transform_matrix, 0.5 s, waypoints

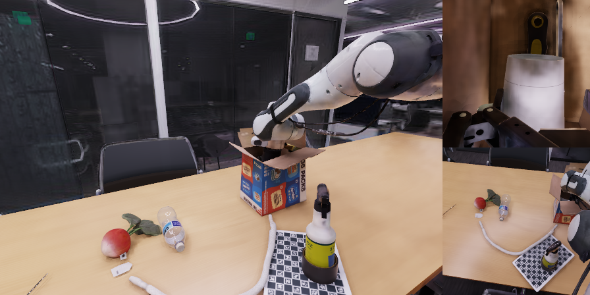R 745 -71 79, 4 6 -100, -99 -12 -5, 88. Camera 56 434 501, 88 -38 -29, -40 -92 -2
matrix: 0.122 -0.992 0.043 0.745 -0.991 -0.120 0.055 -0.071 -0.050 -0.049 -0.998 0.079; gripper: 0.088

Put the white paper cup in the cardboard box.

matrix: 0.117 -0.992 0.041 0.741 -0.992 -0.115 0.053 -0.072 -0.048 -0.047 -0.998 0.081
